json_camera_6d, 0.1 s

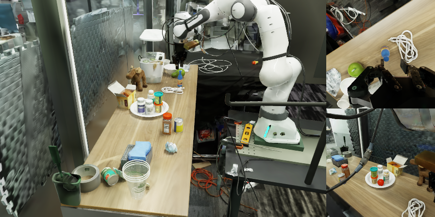R 106 -271 1811, 0 86 50, -61 40 -68, 43. Camera 769, 0 -88 -48
{"arm": {"position": [0.106, -0.271, 1.811], "rotation": [0.790, 0.305, -0.531, -0.613, 0.399, -0.682], "gripper": 0.043}}

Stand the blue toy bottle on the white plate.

{"arm": {"position": [0.107, -0.271, 1.819], "rotation": [0.796, 0.290, -0.532, -0.605, 0.373, -0.703], "gripper": 0.043}}
